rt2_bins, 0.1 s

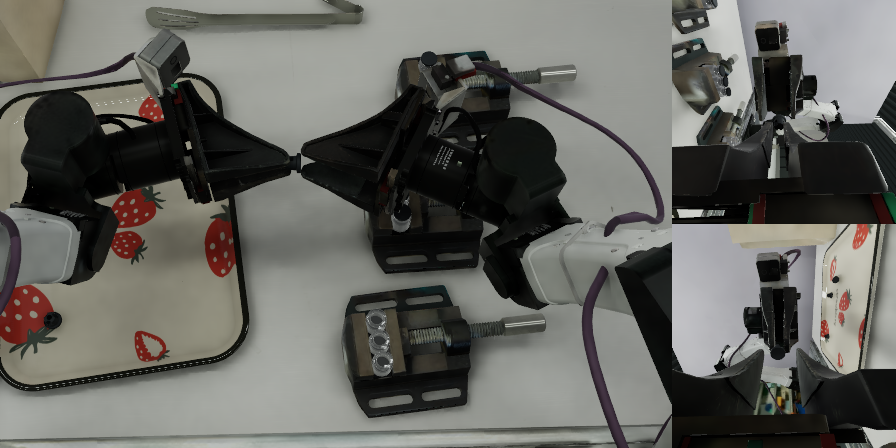R 333 10 173, 42 91 -2, -3 -1 -100, 40. L 330 49 175, 27 -96 0, 2 0 100, 10. Camera -5 5 857, 37 -2 -93, -1 -100 2

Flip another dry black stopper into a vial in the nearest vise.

0 129 128 128 128 128 127 139 128 128 128 128 128 128 255
